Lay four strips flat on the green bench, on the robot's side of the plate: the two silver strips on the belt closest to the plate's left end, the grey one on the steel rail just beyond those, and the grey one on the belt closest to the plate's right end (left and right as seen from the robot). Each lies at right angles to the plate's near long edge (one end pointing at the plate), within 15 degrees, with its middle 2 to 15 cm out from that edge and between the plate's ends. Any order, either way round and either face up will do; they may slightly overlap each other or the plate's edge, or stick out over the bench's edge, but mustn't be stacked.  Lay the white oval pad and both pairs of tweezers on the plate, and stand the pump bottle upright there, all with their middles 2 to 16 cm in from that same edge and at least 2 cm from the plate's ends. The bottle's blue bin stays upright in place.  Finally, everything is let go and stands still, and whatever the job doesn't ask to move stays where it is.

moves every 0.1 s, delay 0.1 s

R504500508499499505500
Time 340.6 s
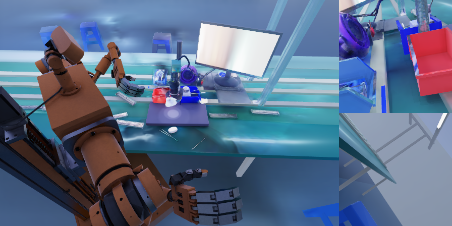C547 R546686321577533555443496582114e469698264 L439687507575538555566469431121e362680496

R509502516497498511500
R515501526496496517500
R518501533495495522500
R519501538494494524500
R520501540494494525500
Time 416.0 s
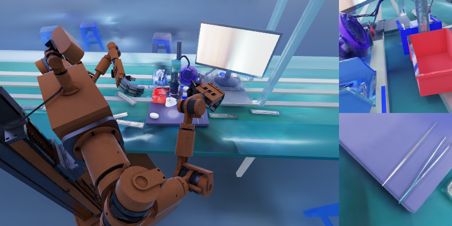C547 R539677439449586497414449506080e516674323 L439687507575538555566469431121e362680496

R494473540515480506505
R494477541514484500500
R495480539512489497500e497491514
R497486530509493495500e492494515
R494488524507496497500
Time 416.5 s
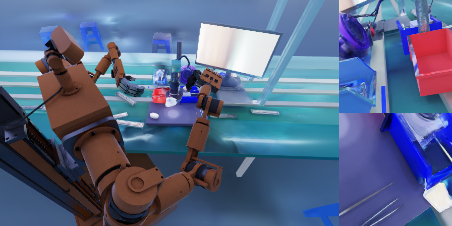C547 R537666458447585500419449471086e522667326 L439687507575538555566469431121e362680496

R498494512503498498500
R500498503
hold
hold
hold
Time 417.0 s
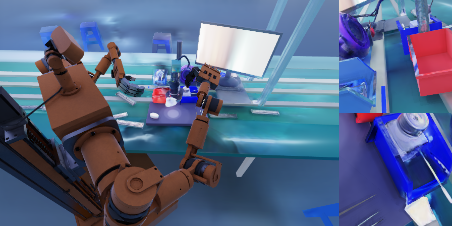C547 R536664462449586502419452466086e520666328 L439687507575538555566469431121e362680496

R499505497503502503500
R498510493506504507500
R500520492505505513492
R502527494503505517492
R503528507500501514496
R503526518498498511493
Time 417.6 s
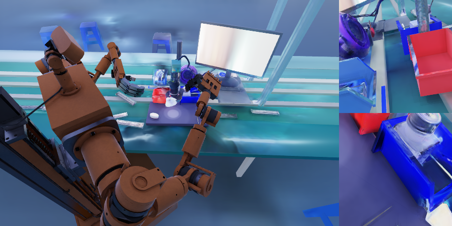C547 R536672460433574511427439468074e515673325 L439687507575538555566469431121e362680496

R500516527499498503496
R497512531500499496495
R492509529499499491500
R490508525498499489500
R489510516497498489500
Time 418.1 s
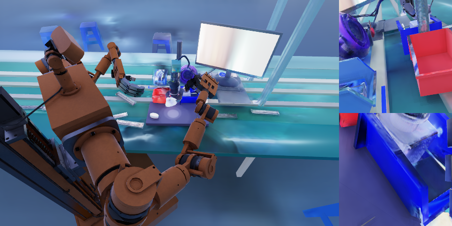C547 R535681474435575508427440468065e516665333 L439687507575538555566469431121e362680496

R489511509498497490500
R493510504498497491500
R496508502499497492500
R499503501500499495500
hold
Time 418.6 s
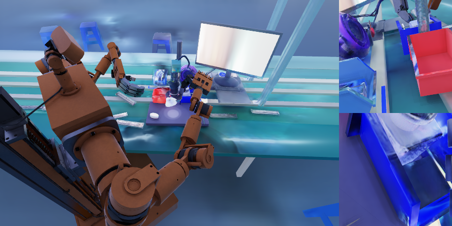C547 R531685478448585503419452466065e516662336 L439687507575538555566469431121e362680496

R500501500500500500488
R500501500500500500488
hold
hold
hold
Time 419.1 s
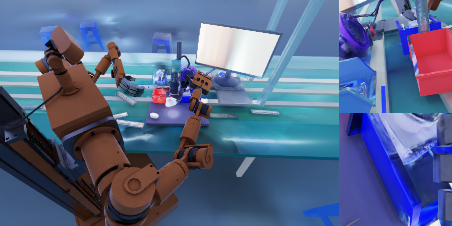C547 R531686478449586503419452466052e515662336 L439687507575538555566469431121e362680496

hold
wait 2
R500500500500500500490
R500500500500500500490
hold
hold
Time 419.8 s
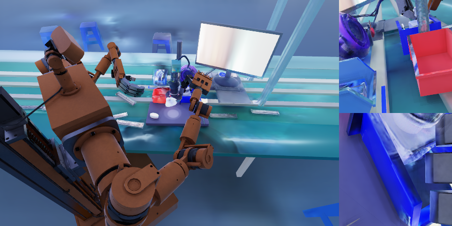C547 R531686478449586503419452466042e515662336 L439687507575538555566469431121e362680496

hold
hold
hold
R500500500500500500492
R500500500500500500492
hold
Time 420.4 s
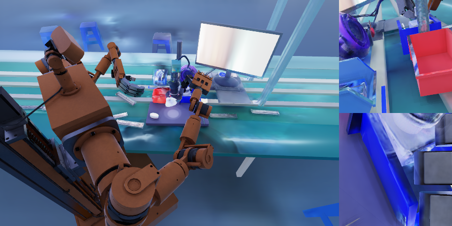C547 R531686478449586503419453466033e515662336 L439687507575538555566469431121e362680496

hold
hold
hold
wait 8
R503493501501501500500
R506487501503502500500
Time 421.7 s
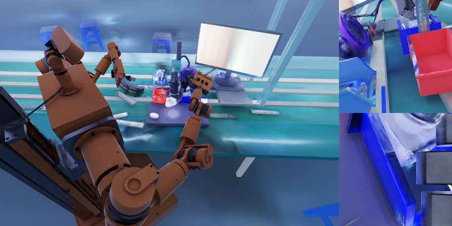C547 R531686477449586503419453467033e515662336 L439687507575538555566469431121e362680496

R509479501504502500500
R510474501505502500500
R511470500505503500500
R513468499504503501500
R514469495
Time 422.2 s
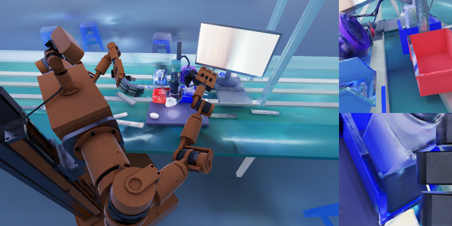C547 R537674478449585511417455467033e514663336 L439687507575538555566469431121e362680496

R513470491500502500500
R512474482497502500500
R510480475494501500500
R510487470495501500500
R510490467497501499500
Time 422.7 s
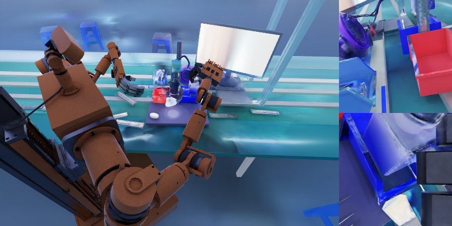C547 R542661469449585509417453471032e515663335 L439687507575538555566469431121e362680496

R508496466498501500500
R507501466499502500500
R504509467
R500515468
R496521473499499501500
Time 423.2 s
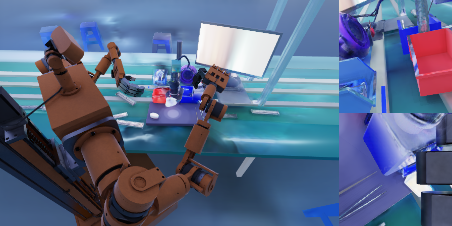C547 R545661452450586508415453474032e517671325 L439687507575538555566469431121e362680496

R493526478
R489529485499497500500
R487532491499496500500
R486529498500496501500
R487528502500496500500
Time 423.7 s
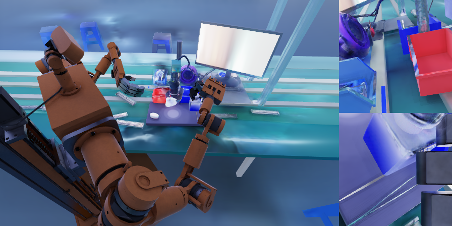C547 R540675444449586504417453471032e516679314 L439687507575538555566469431121e362680496

R489523503500496500500
R492518503
R495514502
R498511501e505500495
R499507501e506499495
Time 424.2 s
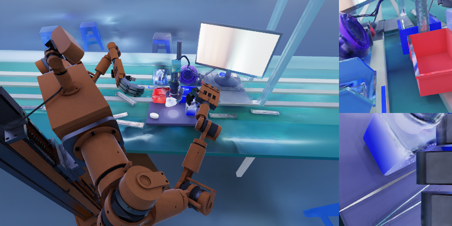C547 R536685445449586502418452468032e515682310 L439687507575538555566469431121e362680496

R501505500
R501502500500499500508
R500500500500499500508
hold
hold
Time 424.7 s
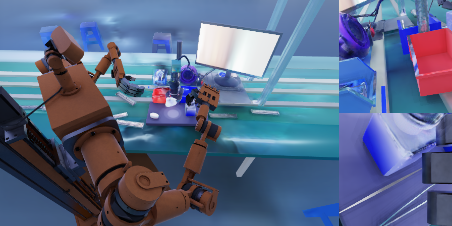C547 R536686445449586502419452467039e517681309 L439687507575538555566469431121e362680496

hold
hold
hold
R500500500500500500515
R500500500500500500515
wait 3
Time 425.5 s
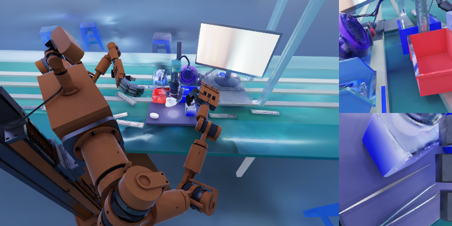C547 R536686445449586502419452466052e517681309 L439687507575538555566469431121e362680496

hold
hold
R500500500500500500518
R500500500500500500517
hold
hold
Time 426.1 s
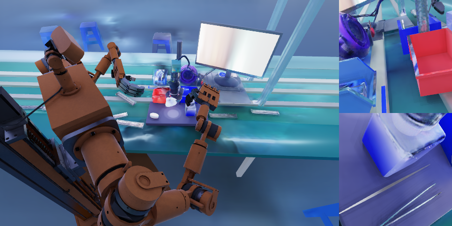C547 R536686445449586502419452466069e517681309 L439687507575538555566469431121e362680496

hold
hold
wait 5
R502493499
R503485497
R505481496500500500505
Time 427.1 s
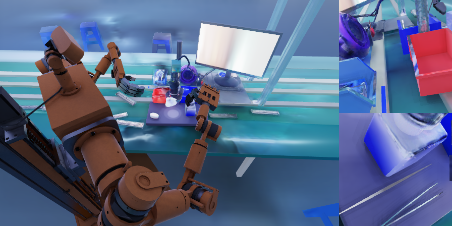C547 R536685445448586501419452467068e518680309 L439687507575538555566469431121e362680496

R506479496500500501505
R512489490498499505500
R518499484497497508500
R524509482498496508506
R526514484500497508506
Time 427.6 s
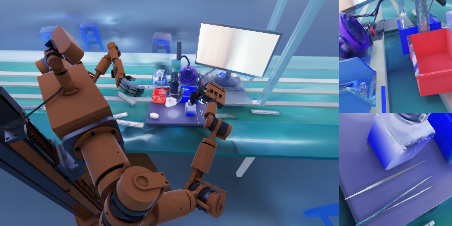C547 R542680439443582498424446465075e525677307 L439687507575538555566469431121e362680496

R527515489503499503500
R526517493505500499500
R526518498505503494505
R526519503504505490506
R529520509501508485500
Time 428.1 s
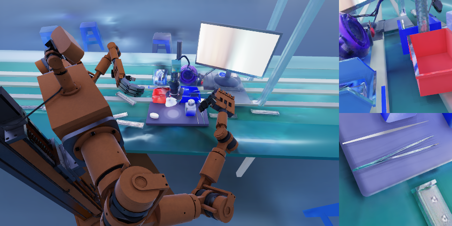C547 R557689435447585502421451463083e530675301 L439687507575538555566469431121e362680496

R532520514498510483500e490503515
R533521518491508481500e491496529
R533520521487506483500
R529517518485502486500
R521513515485500493500
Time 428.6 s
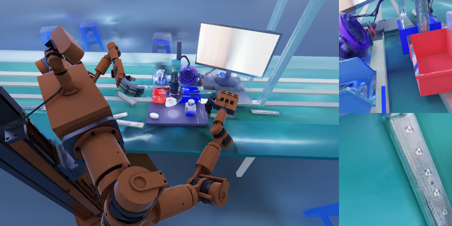C547 R574701443475597495406474479083e527673311 L439687507575538555566469431121e362680496

R512513508490500497500e498484526
R503513504496499499500
R499508502
R500502501
hold
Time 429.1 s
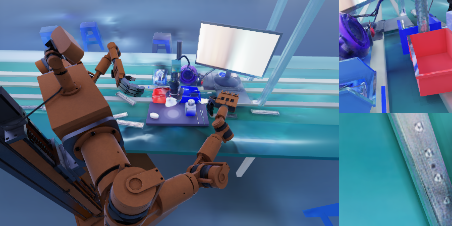C547 R579707446479596482405476481083e528666321 L439687507575538555566469431121e362680496

hold
hold
hold
R500501500
R500502500
R500502501
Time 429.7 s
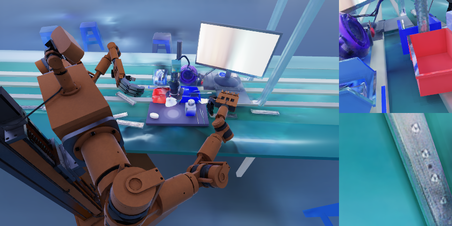C547 R579707446479596483405476481083e528666321 L439687507575538555566469431121e362680496

R500502501
R500503500e494503503
R500503500e493503503
R498503501
R499502501
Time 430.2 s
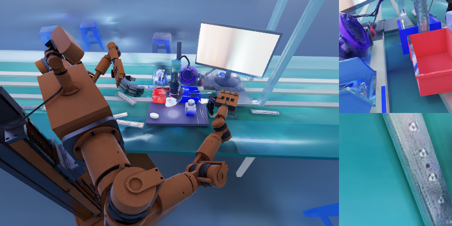C547 R579708447479596483405476481083e526666322 L439687507575538555566469431121e362680496

R500502501
R500502500
R500503500
R501503500e494502504
R500503500e492503505
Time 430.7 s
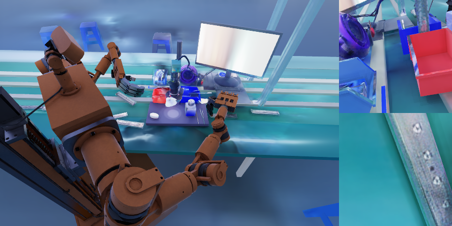C547 R579709447480596483405477481083e526667322 L439687507575538555566469431121e362680496

R500500500500500500500
R500500500
hold
hold
R500501500
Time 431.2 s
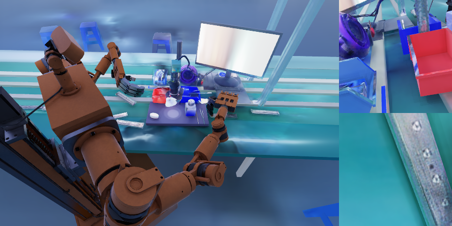C547 R579709447480596483405477481083e524667323 L439687507575538555566469431121e362680496

R500502500
R500502500
R500503500
R499503500
R499502500
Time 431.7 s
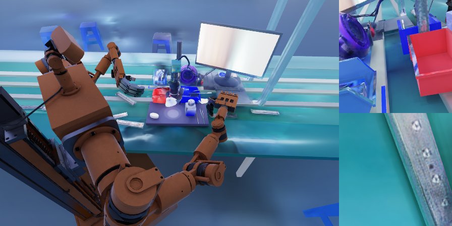C547 R579710447480597483405477481083e524667324 L439687507575538555566469431121e362680496

R500500500
hold
hold
hold
hold
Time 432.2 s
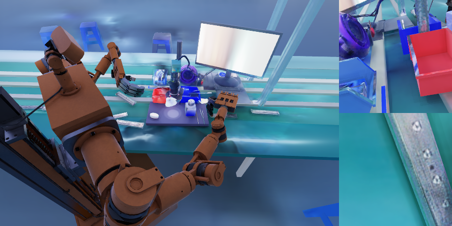C547 R579710447480597483405477481083e524668323 L439687507575538555566469431121e362680496

R500500494
R500499487
R503502481
R505503479
R504501480
R503501480
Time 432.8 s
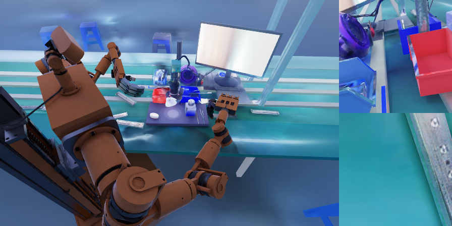C547 R578709439479596484405476480084e524672316 L439687507575538555566469431121e362680496

R505502481500502500500
R508502480500504500500
R507502483499508499500
R505504485498511498500e465519507
R499505490498512498500
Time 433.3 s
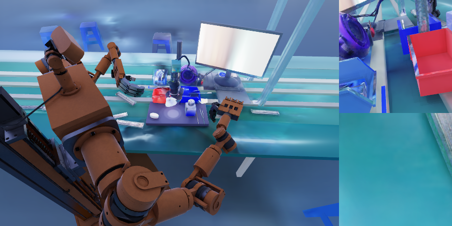C547 R581708432476596487404475489083e520678311 L439687507575538555566469431121e362680496

R493505495499512499500
R496504498499507499500
R499502500499503500500
R501494502
R502489502
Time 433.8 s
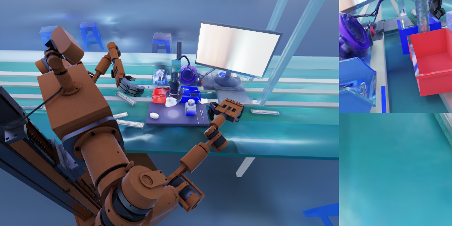C547 R579708431476597490403476502083e505682318 L439687507575538555566469431121e362680496

R502485502
R501483501
R500490500
R500498500e504500497
Re505500497
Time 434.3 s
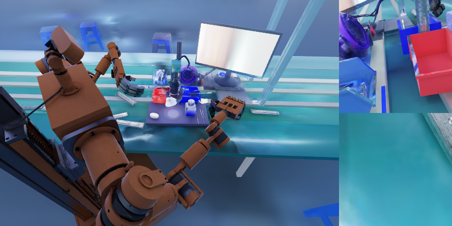C547 R580703431476596489403476502083e504681321 L439687507575538555566469431121e362680496

hold
hold
hold
hold
hold
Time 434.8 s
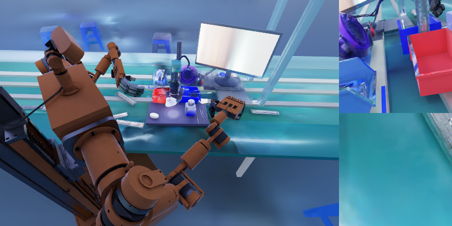C547 R580703431476596489403476502083e506680320 L439687507575538555566469431121e362680496

R495493505499495498510
R490486511498491497510
R483484523499487497514
R478485532500485495511
R480490540502489493513
R483495545502493492510e514481516
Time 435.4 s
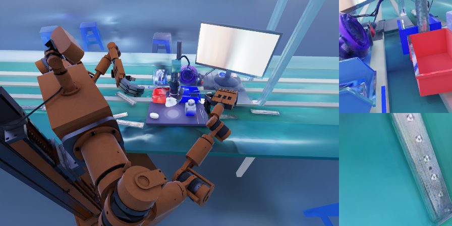C547 R573698441486598483403484484108e514675321 L439687507575538555566469431121e362680496

R489498542499496494500e511475524
R495499537496498495500
R497498528496498496500
R497497521496498498500
R499499510
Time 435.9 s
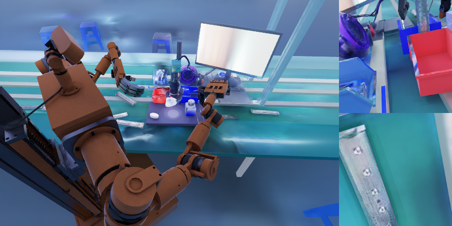C547 R568698460497598478403492478114e518664332 L439687507575538555566469431121e362680496

R500498503
hold
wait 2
R499501498
R498502495
R497502495499499500500
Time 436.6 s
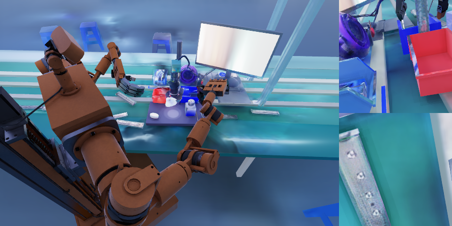C547 R568698461497597477403492478114e519661334 L439687507575538555566469431121e362680496

R496502495499498500500
R495501497499496500500
R496501499498495501500
R496500500499496501500
R497498500499496500500
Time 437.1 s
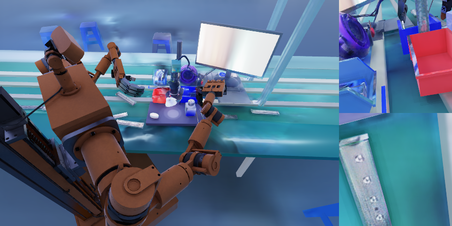C547 R565698459498597475404491472114e521662332 L439687507575538555566469431121e362680496

R496499499499496500500e498499502
R496498500499496501500e495501503
R495500501499497502500
R495500501499498501500
R497500500500498500500
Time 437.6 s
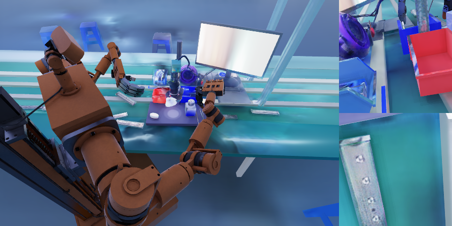C547 R564698459499596472406490466114e521661333 L439687507575538555566469431121e362680496

R498500500500497500500
R497500500499497500500
R497499500
R498499500499498500500e494501503
R497500500e493501505
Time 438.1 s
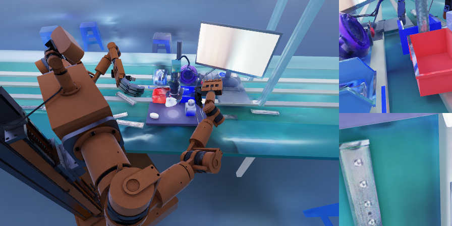C547 R563698459501596471408490462114e522660333 L439687507575538555566469431121e362680496

R495500501500498501500
R497501500499497500500
R497500500
R497499500500498500500
R498499500499497500500
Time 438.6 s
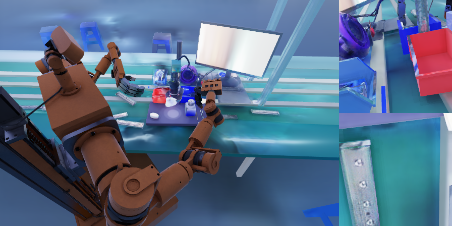C547 R562698459503595470409490459114e520660334 L439687507575538555566469431121e362680496

R498500500
Re495501503
Re495502502
hold
hold
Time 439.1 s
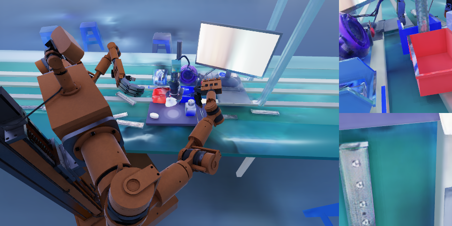C547 R561697459503595470410490457114e519659335 L439687507575538555566469431121e362680496

hold
hold
R499500501
R498499502500499500500
R498499502500498500500
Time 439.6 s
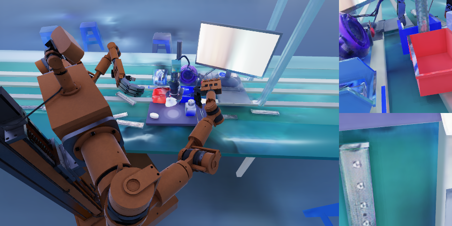C547 R561698459504595469411490457114e519659335 L439687507575538555566469431121e362680496

R498500501500498501500
R498499502500498501500
R498499502
R498499501
hold
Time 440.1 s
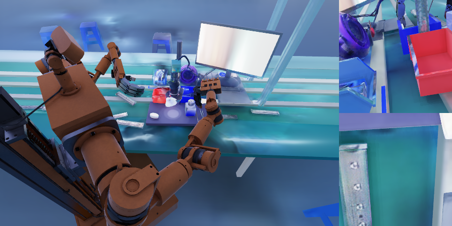C547 R560698460504595469412489454114e519658336 L439687507575538555566469431121e362680496

hold
hold
R504494498501503500500
R508487496503507499500
R517489485508506498487
R523494475512503499487
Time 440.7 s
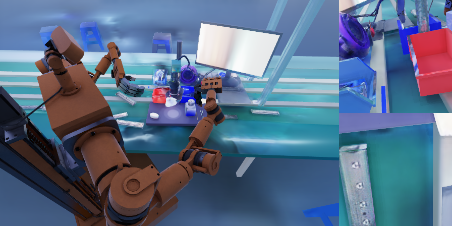C547 R561693459502596473410491458106e520661333 L439687507575538555566469431121e362680496

R520504469511500496491
R516509468508498491487e486534470
R516515472503496486489e486525479
R517518476498494482485
R520518483492492481495
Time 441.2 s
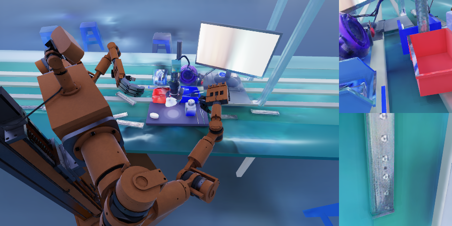C547 R574698443526595485413517454076e519674319 L439687507575538555566469431121e362680496

R522517489488490480492
R522510495487489484500
R519508499486490488500
R515503501488493491500
R511501501490495495500
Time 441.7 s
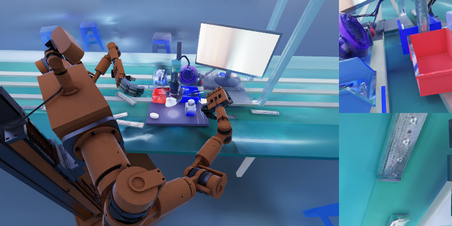C547 R583704440552581473427525436067e525669320 L439687507575538555566469431121e362680496

R505500501495497498500e501489512
R502499501e496498506
hold
hold
hold
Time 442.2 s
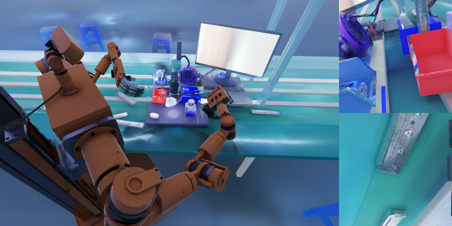C547 R585703440555578470430524432067e526664324 L439687507575538555566469431121e362680496

hold
R503505498
R506511496500501500500
R504513497
R501512499
R499506500
hold
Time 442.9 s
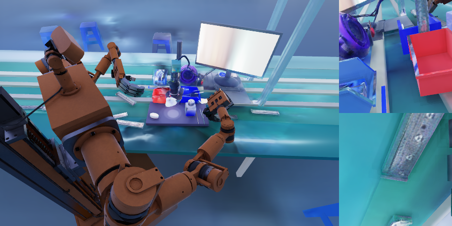C547 R586709439556577469430523432067e525665325 L439687507575538555566469431121e362680496

hold
hold
R501501500
R500502500
R499502500
R500503500
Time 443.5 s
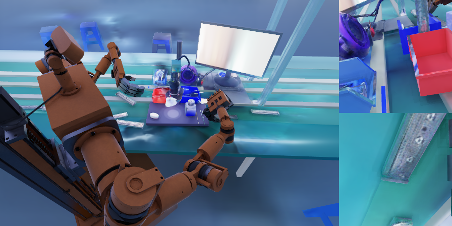C547 R586710439556577469430523432067e525665325 L439687507575538555566469431121e362680496

R501503500
hold
hold
hold
hold
